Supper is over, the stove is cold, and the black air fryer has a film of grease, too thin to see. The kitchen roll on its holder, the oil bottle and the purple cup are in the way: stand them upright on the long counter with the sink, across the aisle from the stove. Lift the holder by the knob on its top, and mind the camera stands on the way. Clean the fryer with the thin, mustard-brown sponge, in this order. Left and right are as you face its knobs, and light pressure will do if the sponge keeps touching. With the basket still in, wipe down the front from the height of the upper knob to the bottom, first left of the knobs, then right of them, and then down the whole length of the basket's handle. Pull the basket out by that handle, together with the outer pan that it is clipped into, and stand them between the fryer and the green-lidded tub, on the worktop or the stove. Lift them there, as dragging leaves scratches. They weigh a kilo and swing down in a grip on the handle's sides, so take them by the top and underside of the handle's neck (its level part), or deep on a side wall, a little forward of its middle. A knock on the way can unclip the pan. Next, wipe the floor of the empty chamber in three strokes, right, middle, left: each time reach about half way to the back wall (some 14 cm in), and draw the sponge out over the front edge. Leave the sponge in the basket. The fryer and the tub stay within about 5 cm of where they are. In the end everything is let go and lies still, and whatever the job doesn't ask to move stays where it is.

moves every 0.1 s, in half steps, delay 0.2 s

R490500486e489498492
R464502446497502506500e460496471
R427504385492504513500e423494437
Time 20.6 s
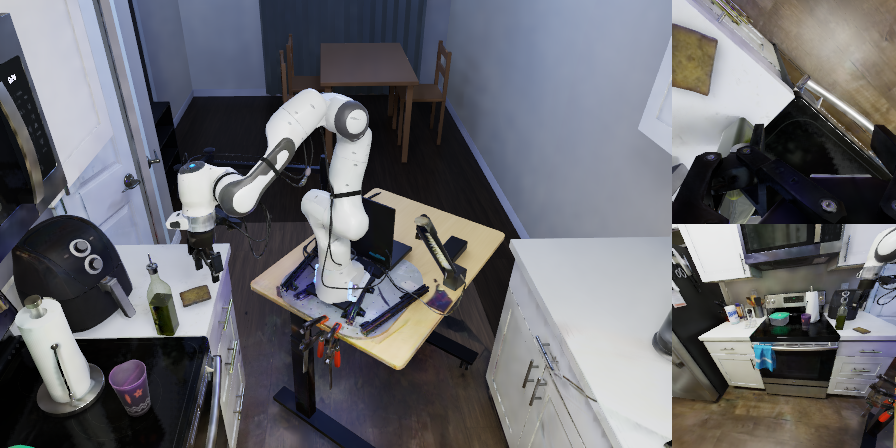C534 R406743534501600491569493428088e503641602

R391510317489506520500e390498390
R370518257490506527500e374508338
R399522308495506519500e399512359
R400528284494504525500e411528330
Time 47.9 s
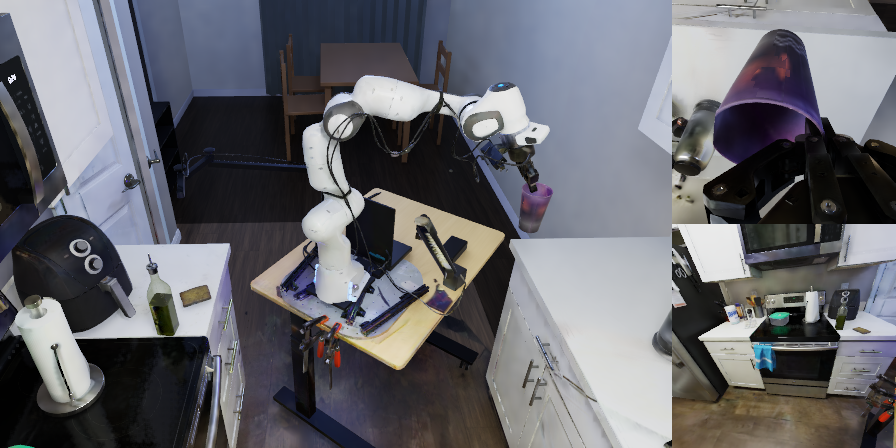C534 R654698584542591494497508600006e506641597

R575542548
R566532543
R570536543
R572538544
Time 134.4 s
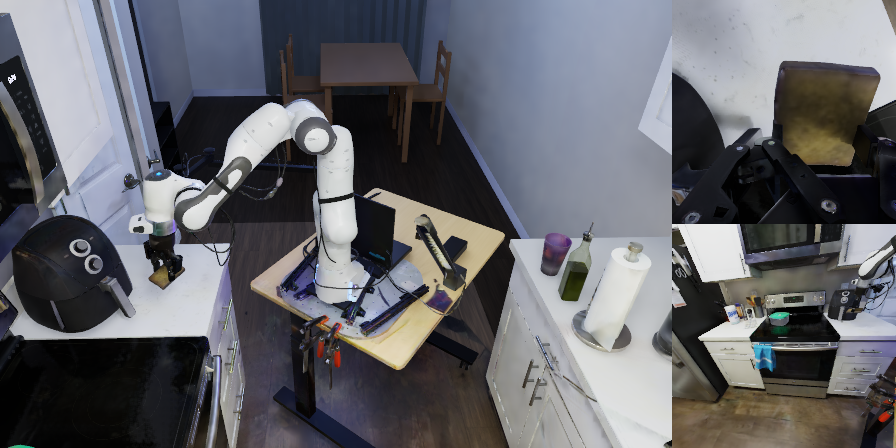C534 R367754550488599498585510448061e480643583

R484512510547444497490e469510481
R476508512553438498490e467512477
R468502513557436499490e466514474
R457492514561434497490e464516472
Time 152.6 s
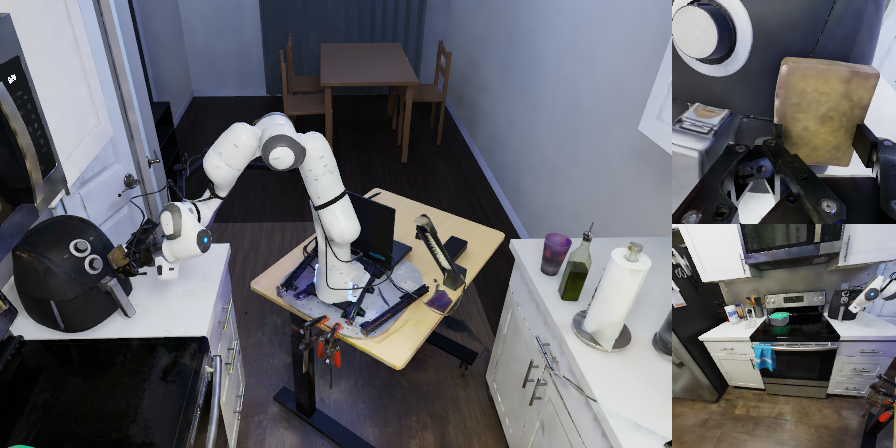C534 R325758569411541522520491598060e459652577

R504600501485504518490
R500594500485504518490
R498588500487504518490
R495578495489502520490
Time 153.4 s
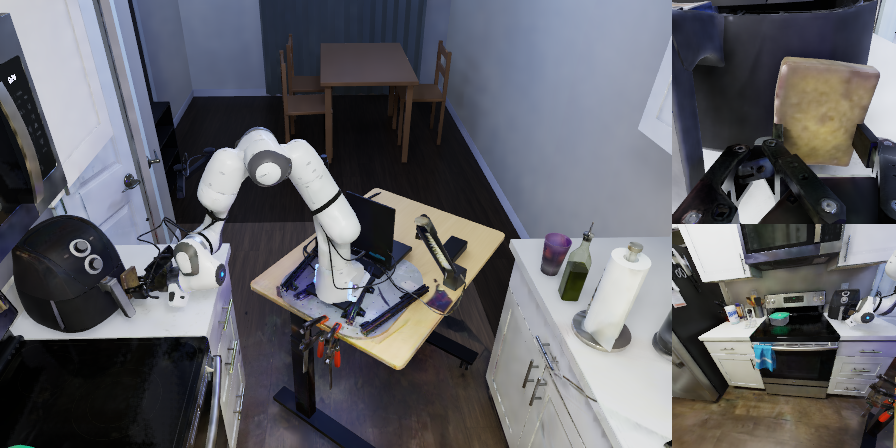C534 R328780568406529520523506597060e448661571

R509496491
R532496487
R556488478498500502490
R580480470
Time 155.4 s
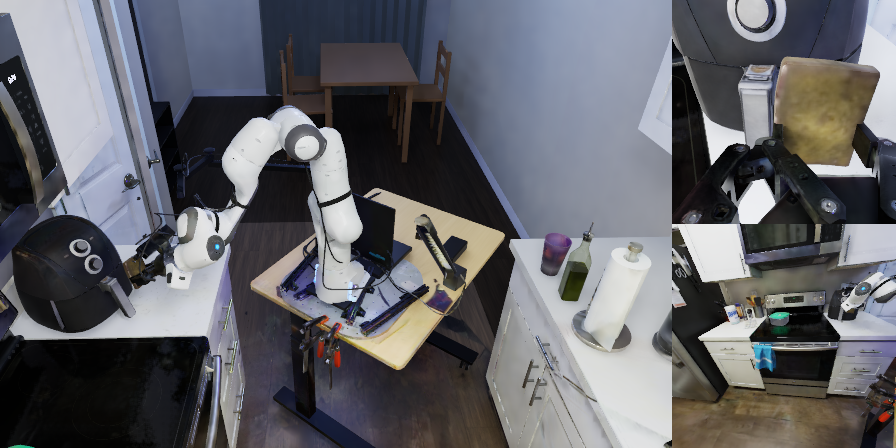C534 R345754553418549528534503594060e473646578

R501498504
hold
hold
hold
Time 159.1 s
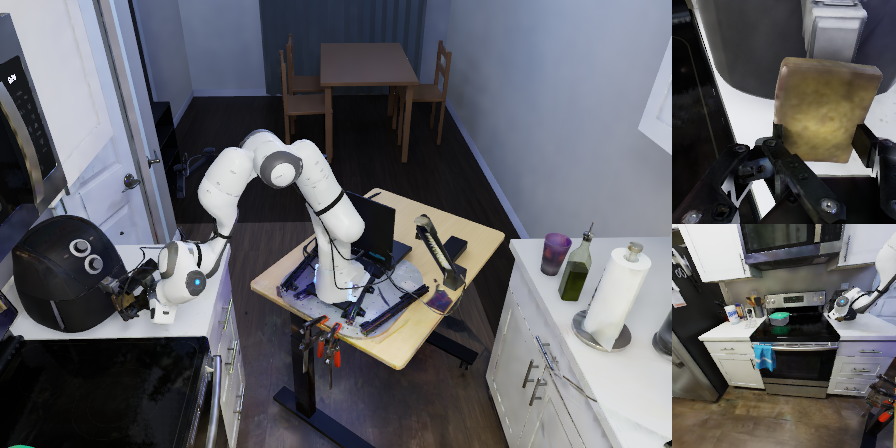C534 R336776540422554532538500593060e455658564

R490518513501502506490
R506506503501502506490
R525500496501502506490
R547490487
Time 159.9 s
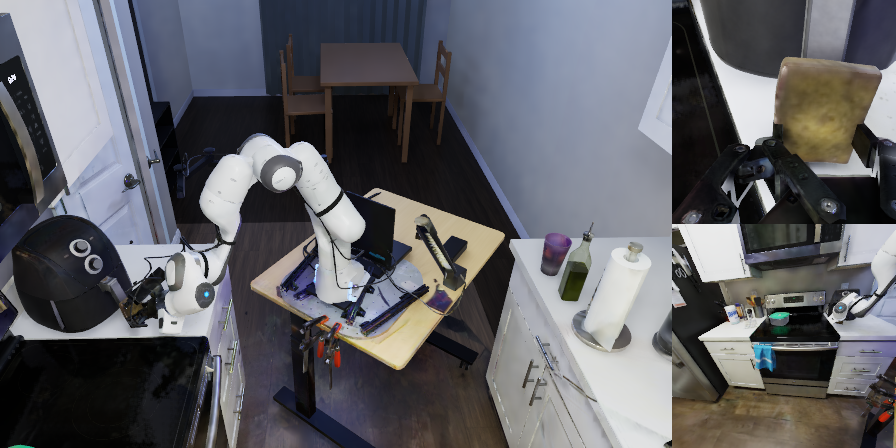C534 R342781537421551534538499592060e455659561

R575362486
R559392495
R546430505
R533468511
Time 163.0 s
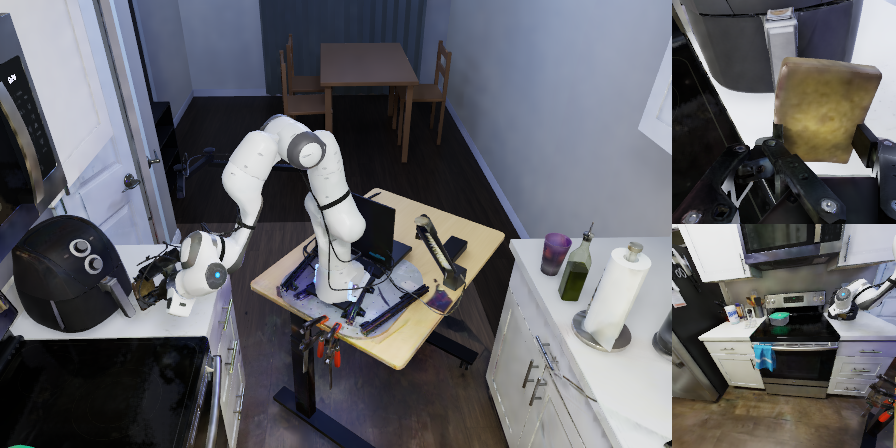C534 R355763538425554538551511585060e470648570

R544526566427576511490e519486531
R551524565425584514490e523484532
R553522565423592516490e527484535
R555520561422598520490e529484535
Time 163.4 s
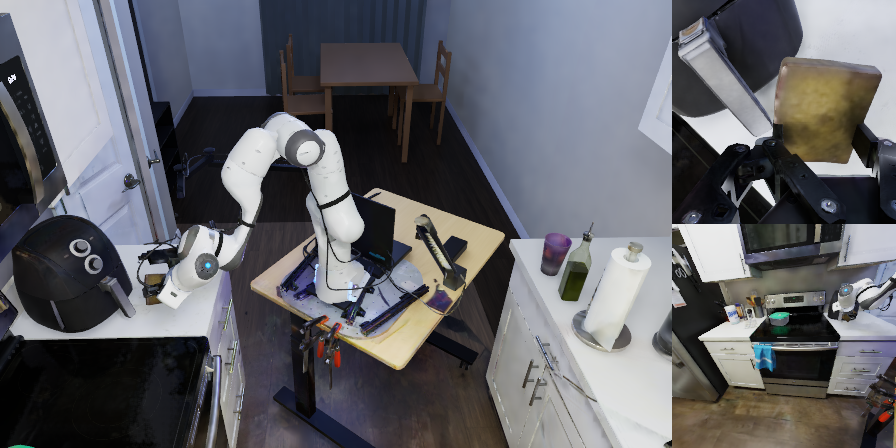C534 R358768546436564543572532561060e470648572

R555518559422604522490e531484535
R554516555421610524490e533484534
R553512551423614524490e533484534
R549508548427616527490e535484532
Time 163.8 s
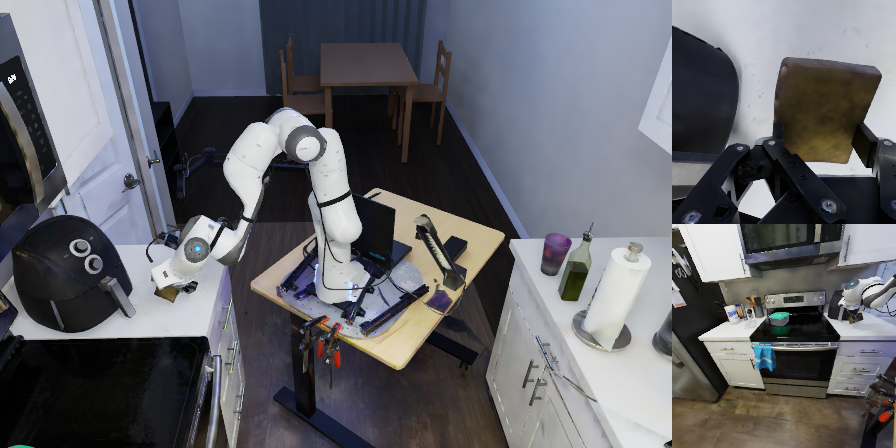C534 R365772557454578543585552497060e472646577

R545506546431618528490e536486530
R542502541435620526490e536486526
R540500539439618525490e537488524
R535496536444614524490e537488522
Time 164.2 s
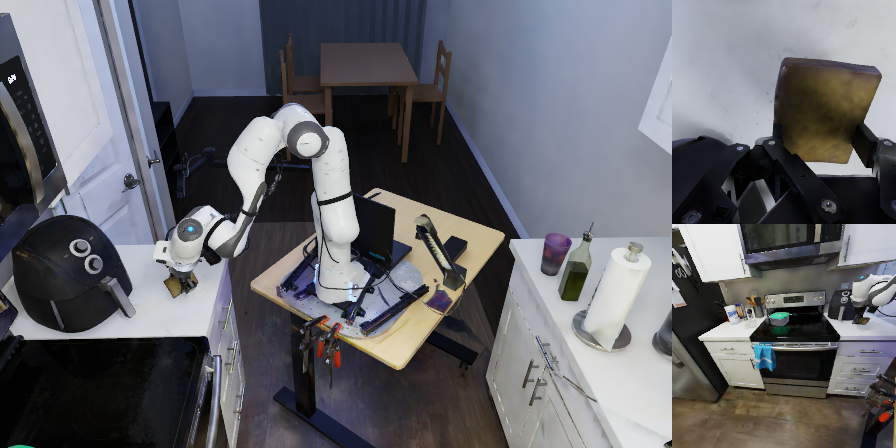C534 R371774565468588536557548434060e475644581

R529494535448610522490e537488520
R525494534452604521490e535490520
R521492534456598519490e534490517
R519492531463588518490e532492515
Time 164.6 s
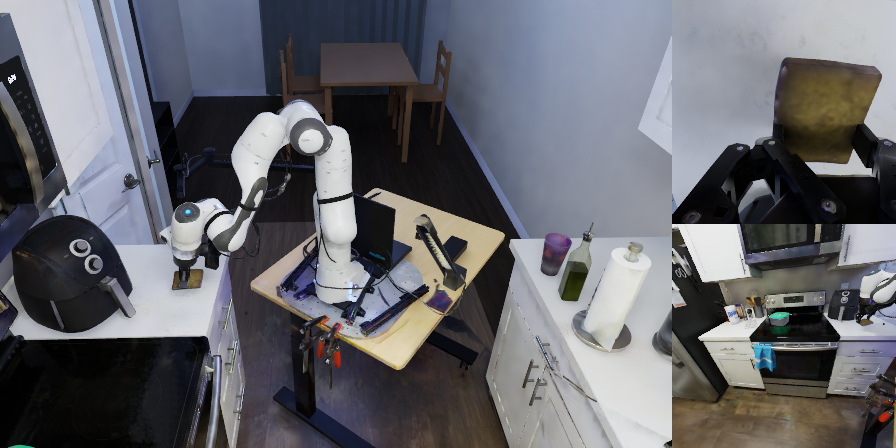C534 R374775570477594526505528404060e478643584

R518492527467578515490e530492513
R517492523474564512490e527494510
R516494517478550511490e523494508
R513494510485536508490e519496505
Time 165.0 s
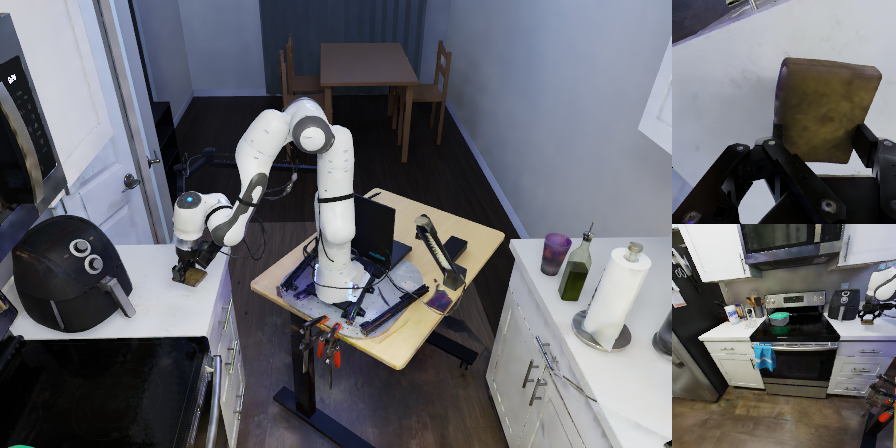C534 R375774575479596518462509408060e481643585

R514496504491522505490e516496502
R512498500495514503490
R511498498497508504490
R509498497498506502490
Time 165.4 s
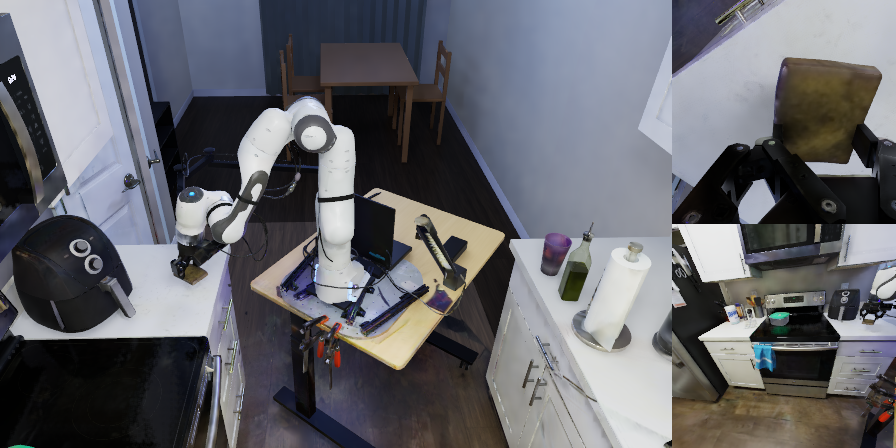C534 R376773577479597515447502415060e482642586

R508498499
R508498499
R506498499
R504498499
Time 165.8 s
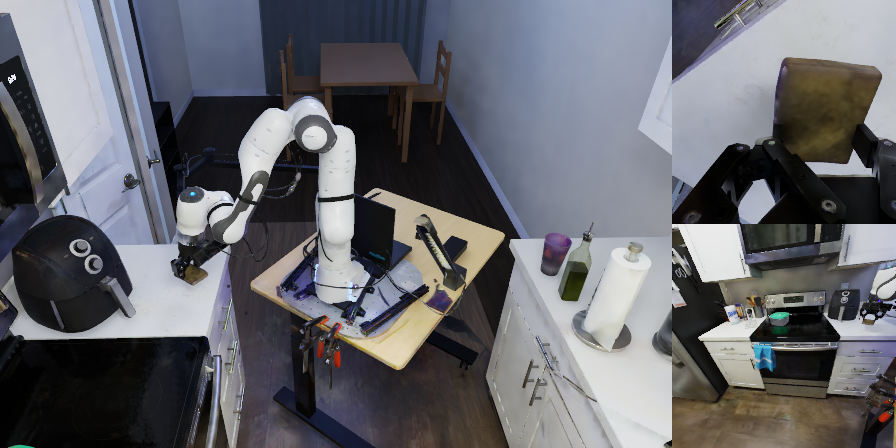C534 R376773577479597515446501416060e483642586

hold
hold
hold
hold
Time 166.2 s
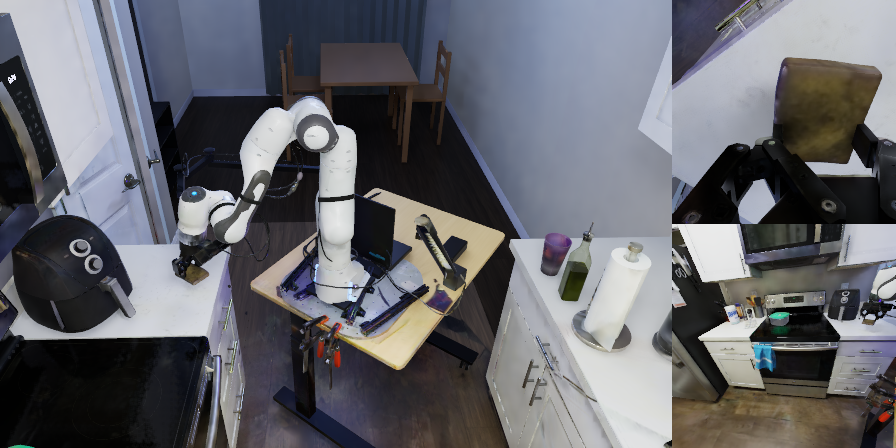C534 R377773577479597515445500417060e484642586

R498524500
R498544500
R498568502
R495582503
R491582503
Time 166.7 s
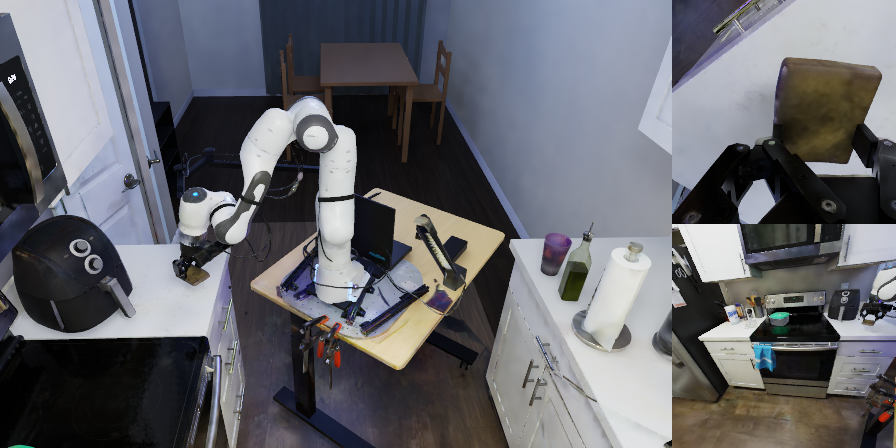C534 R378775576478597514444499417060e483642586

R489574502
R489562504
R487552506
R485534508
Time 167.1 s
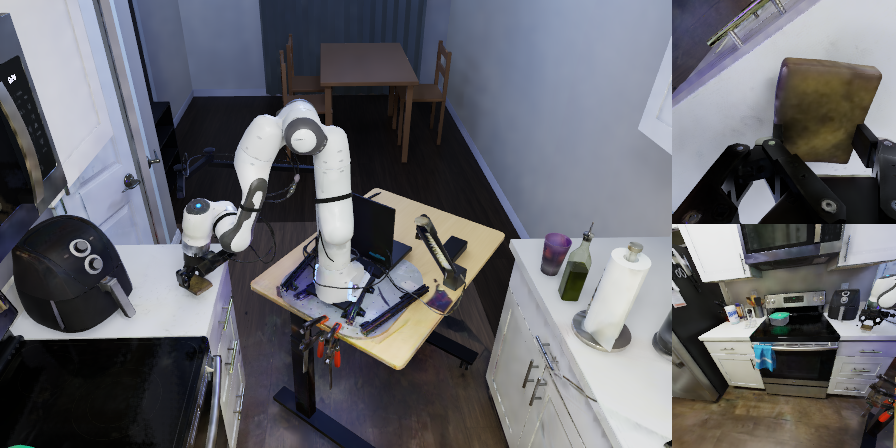C534 R379785576479597513444499417060e475644586

R482522509
R480512509504498501528
R480508509504498503528
R480508509504496503528
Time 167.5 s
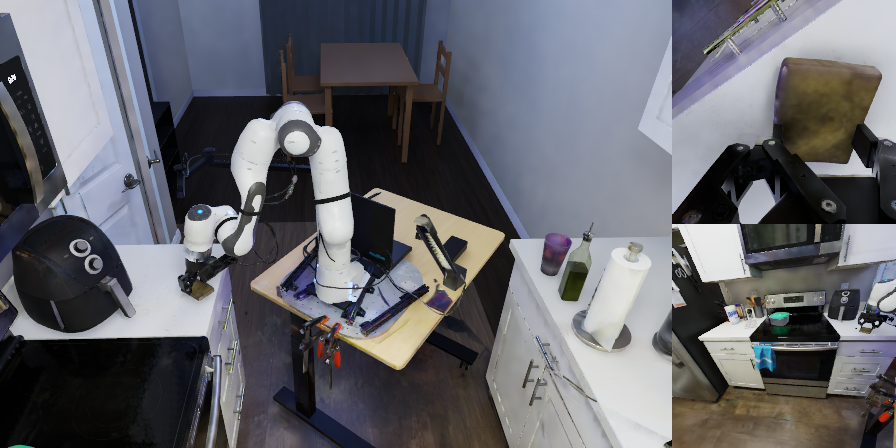C534 R380789576480597513444499417060e471645585

R485508508504498501520
R489508504502498500510
R494506499
R498502498
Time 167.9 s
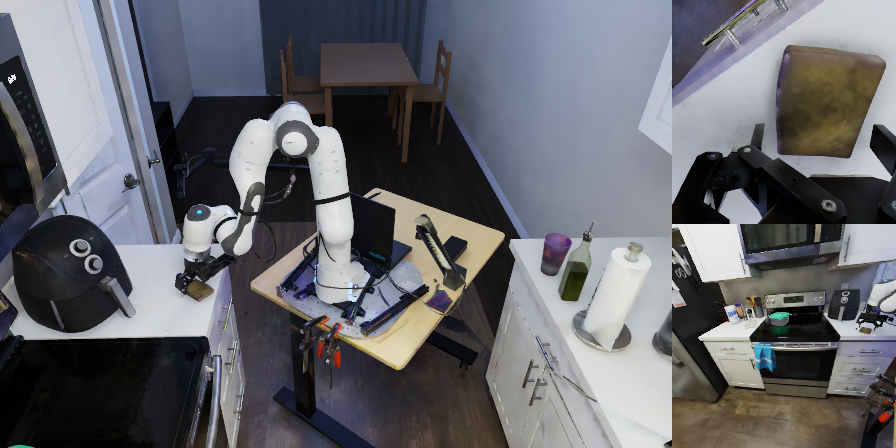C534 R378790577478597514444500417088e470646585

R501500496
R503498496
R503496496
R502496498
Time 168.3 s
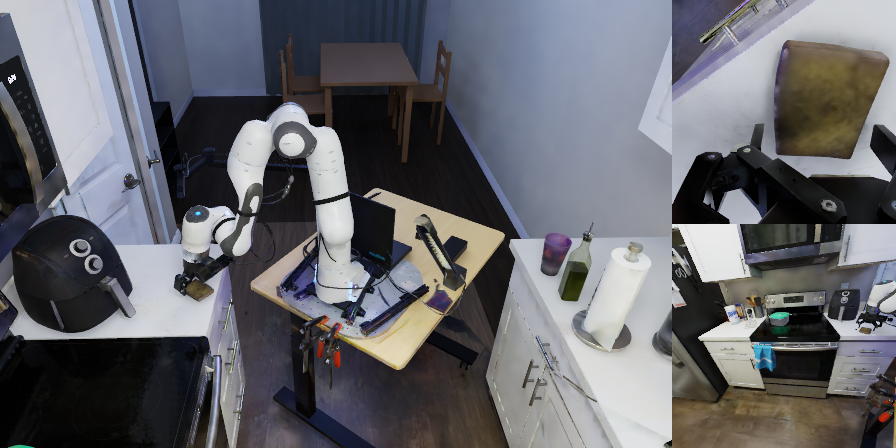C534 R377791577478597514445500417088e468646585

hold
R502476500
R502454500
R498422498
R499398494502498500500
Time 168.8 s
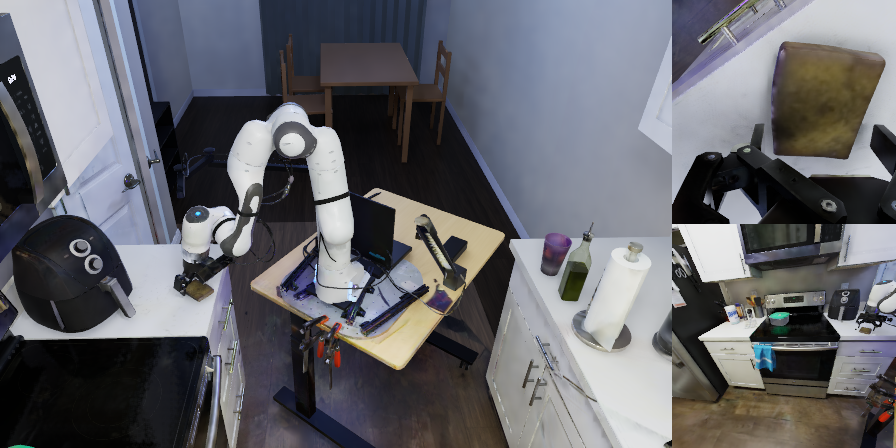C534 R376790577478596514445499417088e469646585

R488402472507494505500
R475416452511492510500
R472440445511492510500
R461460441512492512500
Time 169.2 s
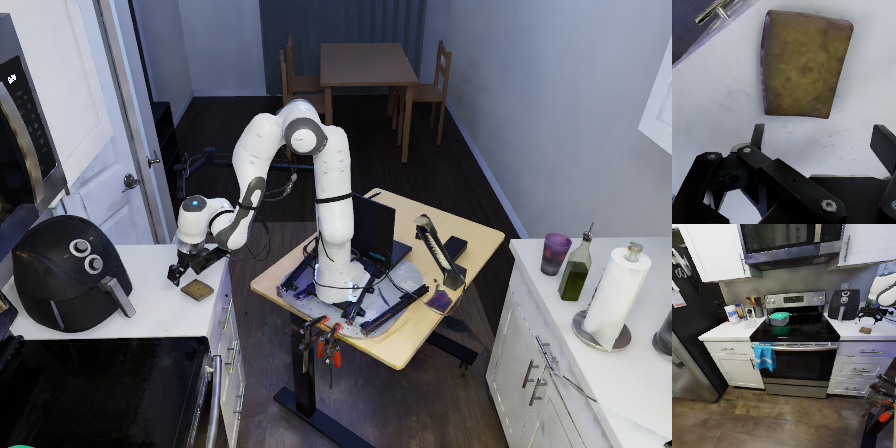C534 R373778575474595515445498416088e476644585

R450468442514494514500
R447474441514494516500
R439478438514494516500
R435480435516494517500
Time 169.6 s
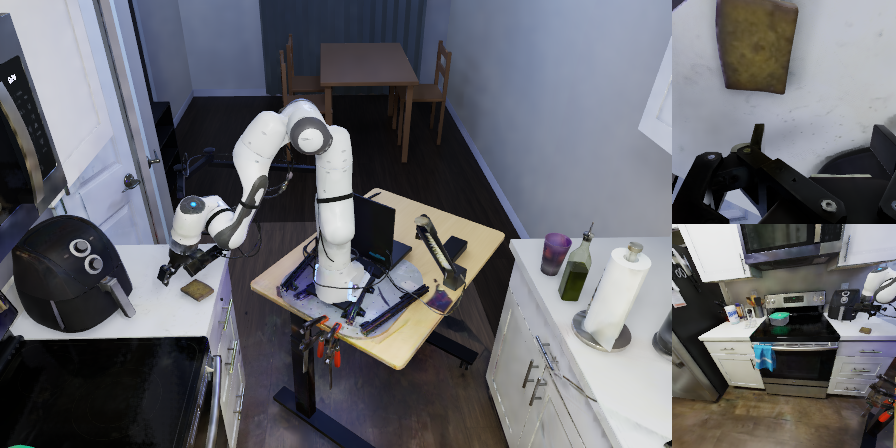C534 R367770565464592517450497413088e478643584

R433480437516494517500
R431480435516494517500
R431480435513494518500
R433482437514494516500
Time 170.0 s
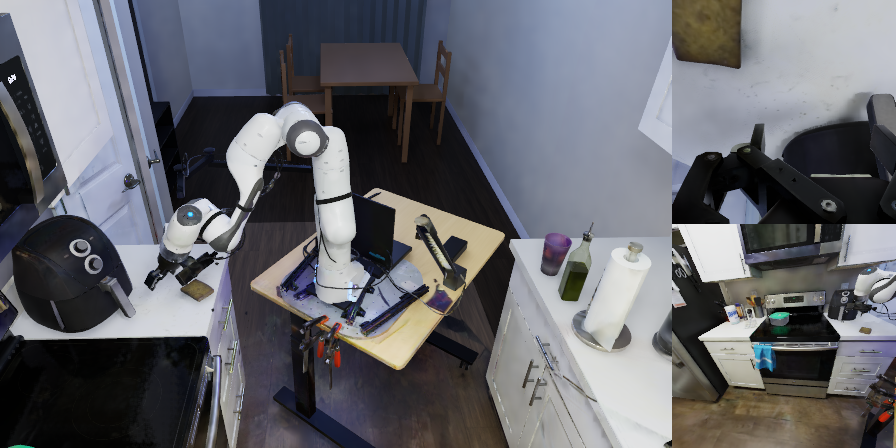C534 R358766556454586521454497411088e474645582

R449488453510496512500
R456492461511498510500
R461494467509498509500
R466494470509498507500
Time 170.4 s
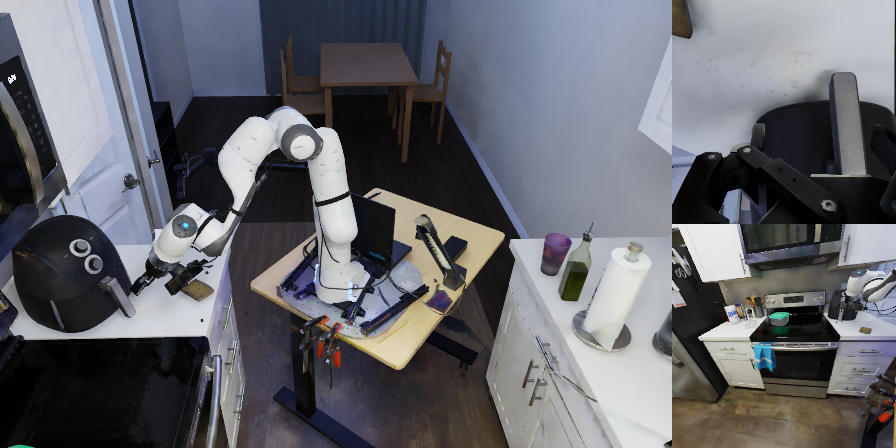C534 R350762547446581523458497409088e470647579

R470494473509498507500
R475496478507498505500
R479496480507500505500
R482498483508500503500
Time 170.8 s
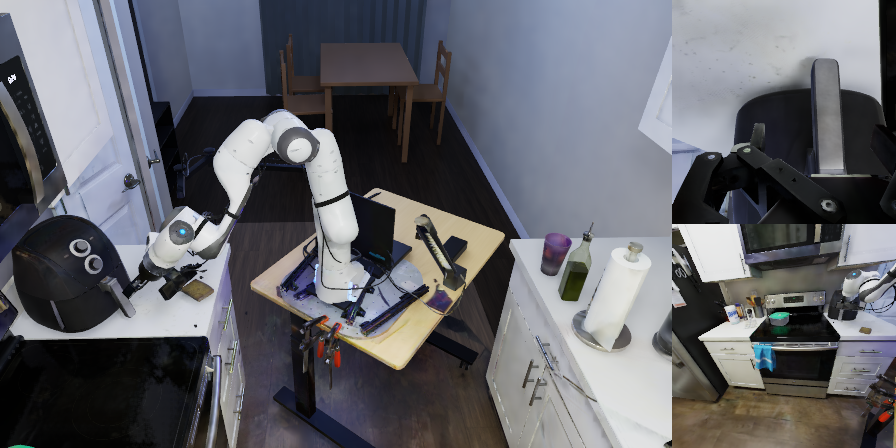C534 R346761543442578524460498408088e467648577

R482498483508500503500
R484500483506500503500
R486500486506500503500
R489502490
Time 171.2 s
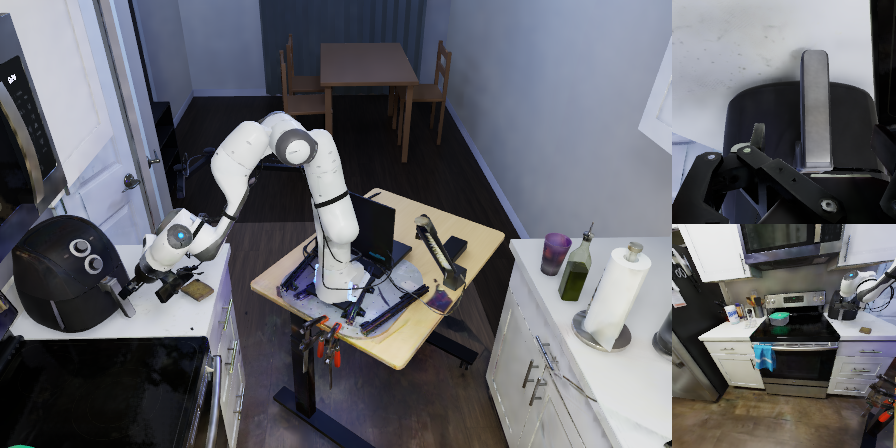C534 R343759540439576525461499408088e466649576

R493504495
R496504497
R498504500
R500504500
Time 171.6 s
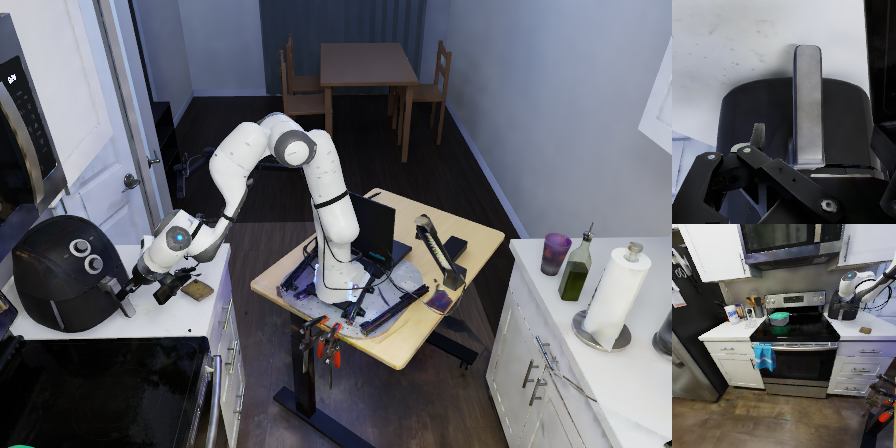C534 R341759539438575525462499408088e465649575

R500504500
R498504498
hold
hold
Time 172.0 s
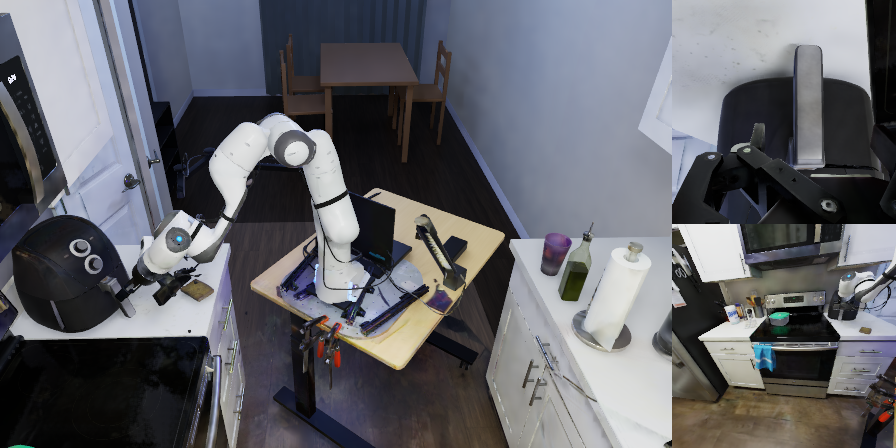C534 R341759539438574526461500408088e464650575

R499502504
R499500504
R499500504
hold
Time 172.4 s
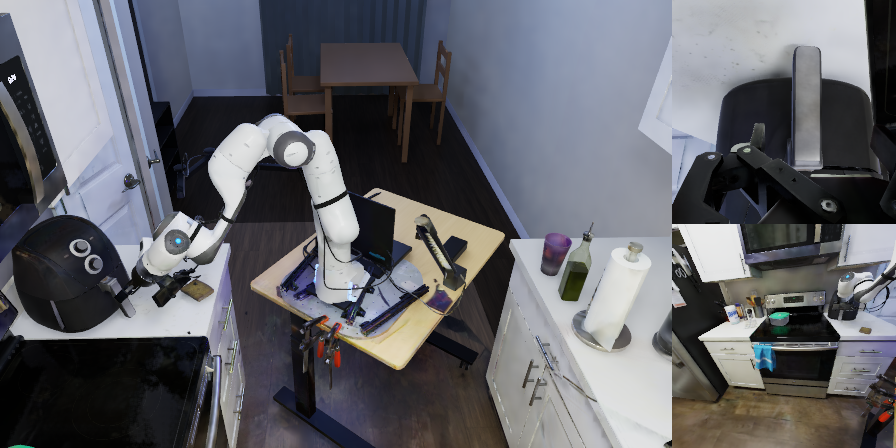C534 R341760538439574527461500408088e464650575

hold
hold
hold
R487518504500500500474
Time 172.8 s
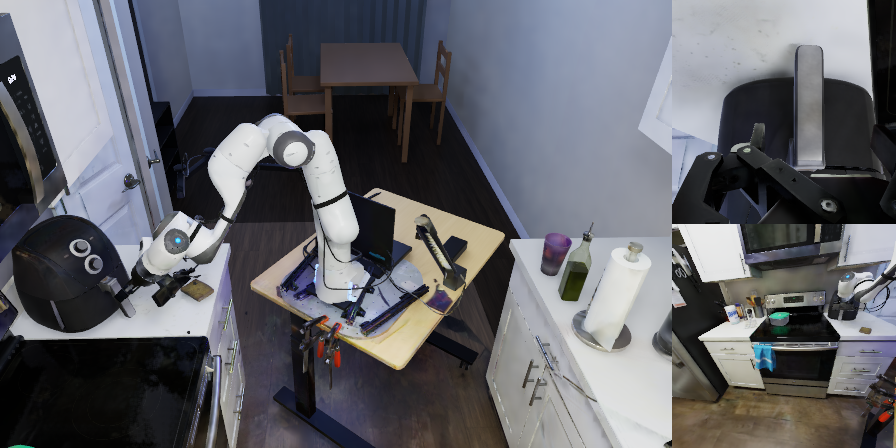C534 R341760539439574527461500408088e464650575

R474534512500500500474
R461552516500502500477
R451562519498502500488
R458550512
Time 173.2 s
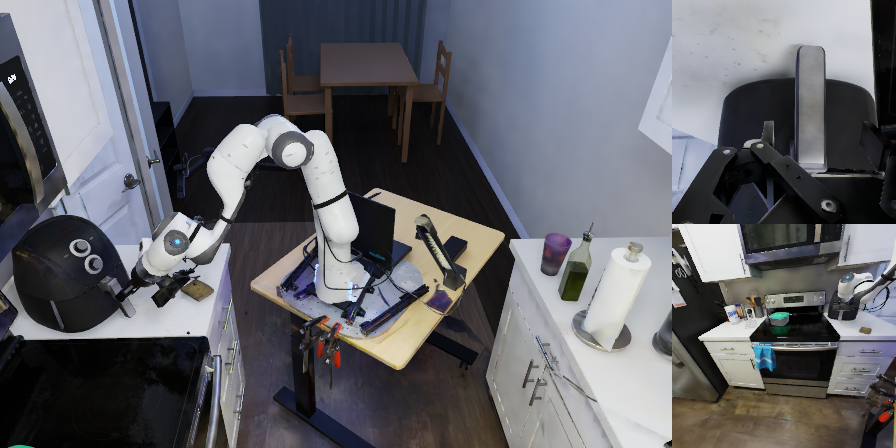C534 R340761539439574527461501408074e463650575

R461544506
R465536503
R467530503
R469528503
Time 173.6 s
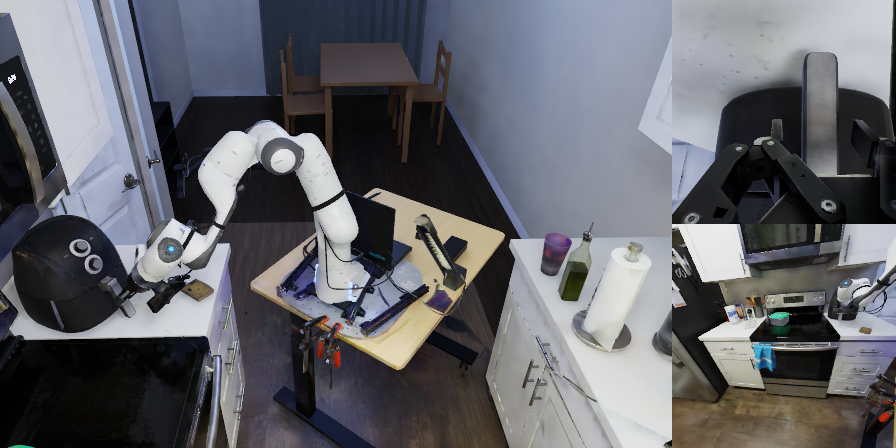C534 R335769543440574529459502409062e456655574

R477520503
R484514499
R490506496
R492502497
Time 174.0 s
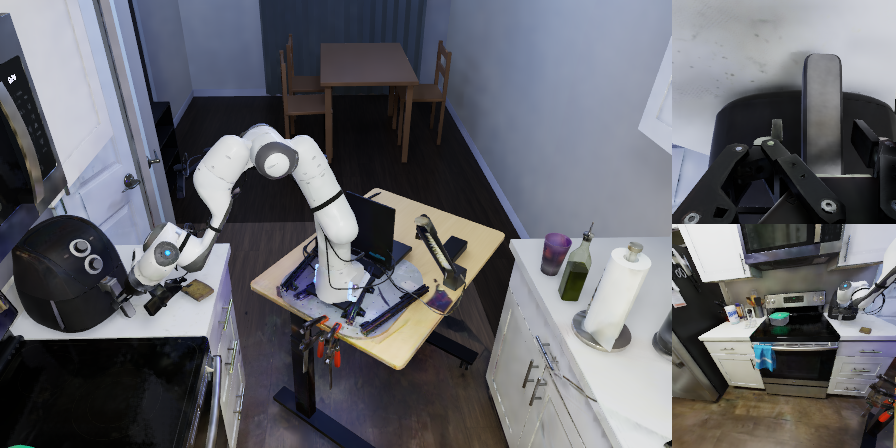C534 R332772544440574529459502409062e452657573

R494502497498498502460
R496502497498498502460
R496502497498498502460
R498502498498500500460
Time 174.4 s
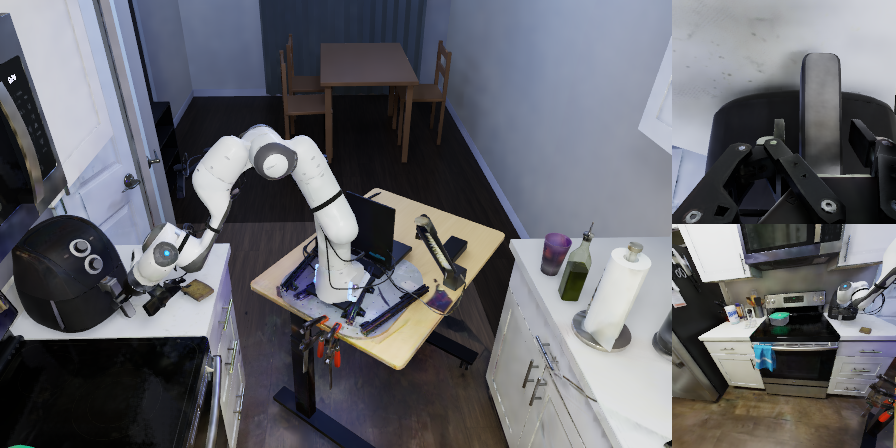C534 R331773543439574528459501409058e452658573

R500502498500500500463
R502502500500500500467
R502502500500500500467
R502502500500500500467
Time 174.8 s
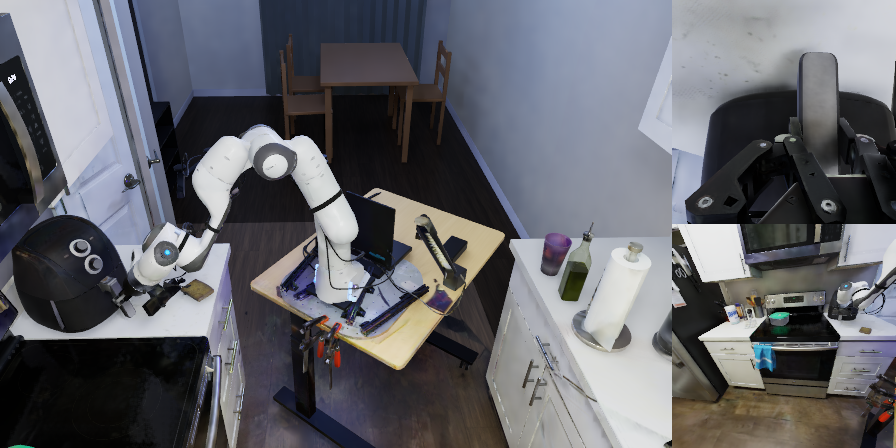C534 R330773543439574527460500408034e451658573

hold
hold
hold
hold
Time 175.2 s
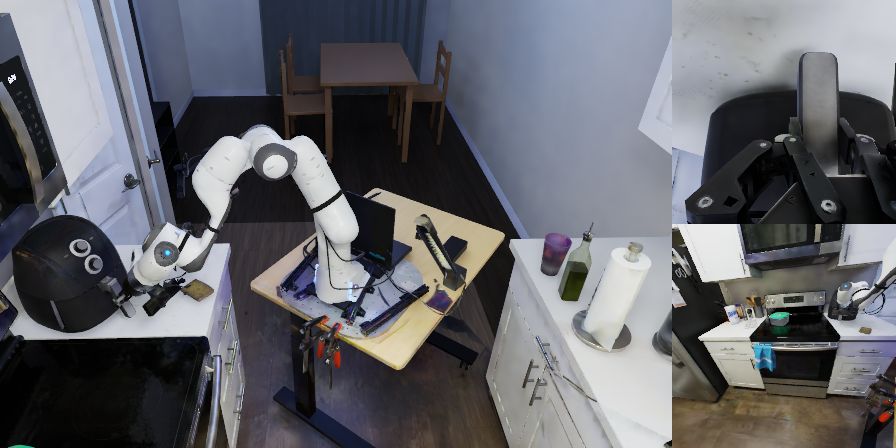C534 R330773543439574527460500408034e451658573

R506502499
R509502497
R513500496
R517500495
R521500493
R526500492
R530500491
R532500487
R537498486
R541498484
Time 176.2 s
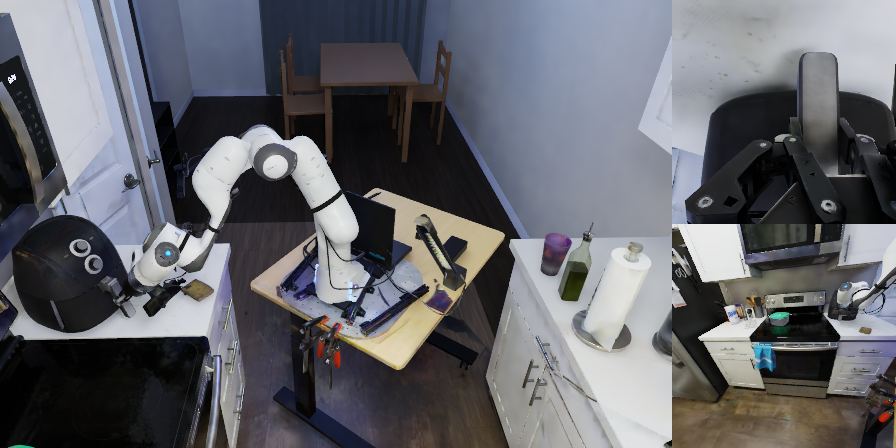C534 R331773543438574527460500408034e451658573

R541498484
R541498484
R541498484
R541498484
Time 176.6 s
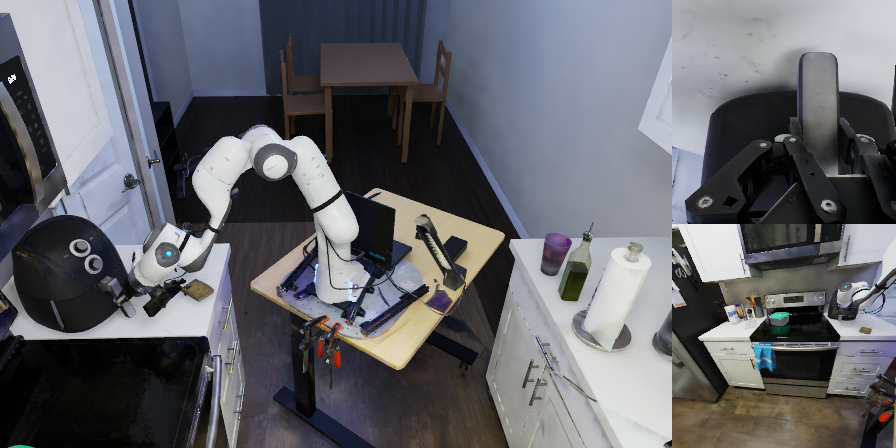C534 R331773543438574527460500408034e452658573

R541498484
R541498484
R541498484
R541498484
R541498484
R541498484
R541498484
R541498484
R541498484
R500500500500500500490
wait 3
R517500493
R530500487
R541498484
R550498479500500498490
R556498476
R561498475
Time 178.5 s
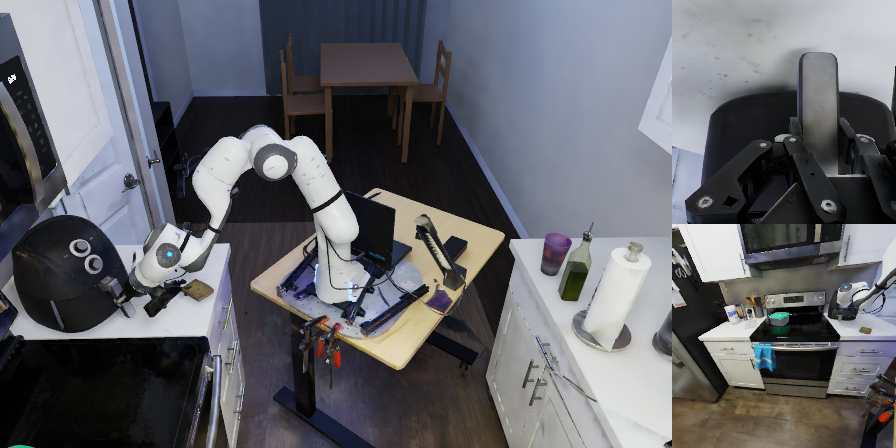C534 R331773543437573527460500408034e452658572

R563496475
R567496474
R567494474
R562494477
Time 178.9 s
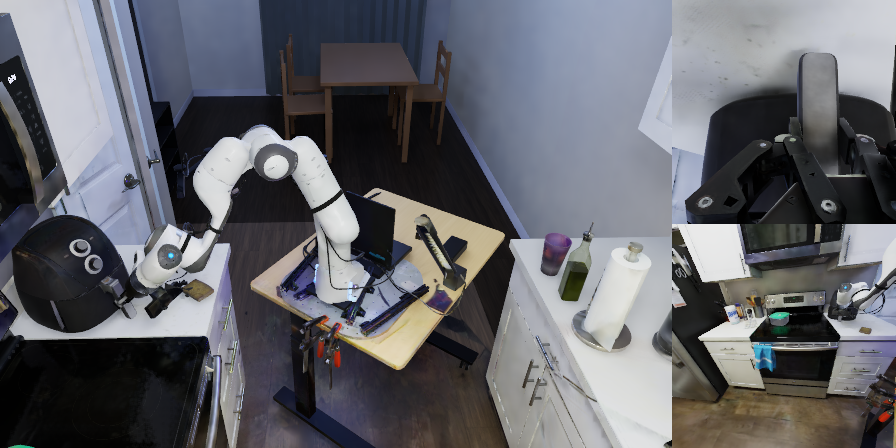C534 R332774542437573527460499408034e452658572

R560492479
R558492479
R556492480
R553492482
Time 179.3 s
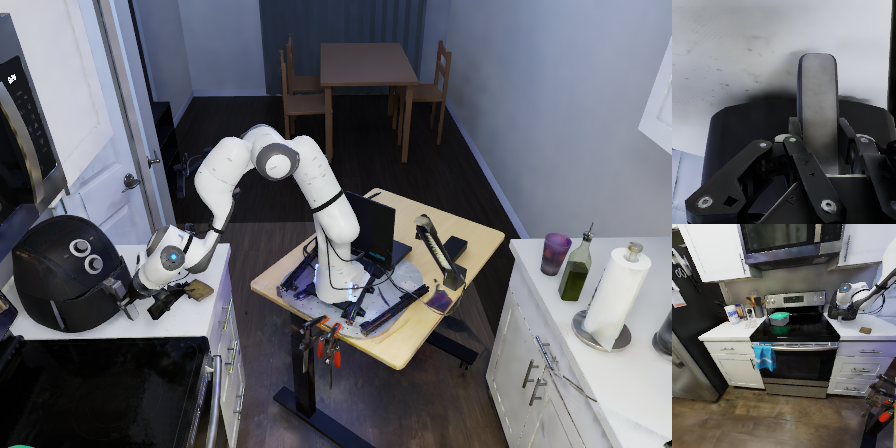C534 R334774541438573527460499409034e453657572

R551492484
R549492483
R549492483
R549492483
